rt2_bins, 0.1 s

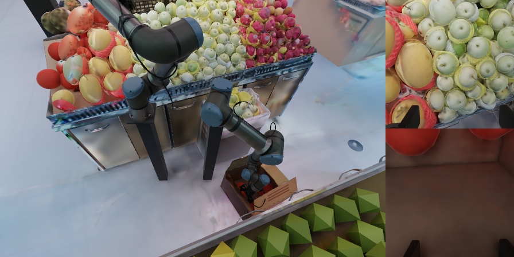R -317 -498 327, -15 34 -93, -90 -44 -1, 87. L 367 296 1469, 47 1 -88, 1 -100 0, 88. Camera -745 -70 1891, 59 -1 -80, -1 -100 0

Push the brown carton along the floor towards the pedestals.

0 127 130 129 127 128 127 0 128 128 128 128 128 128 0
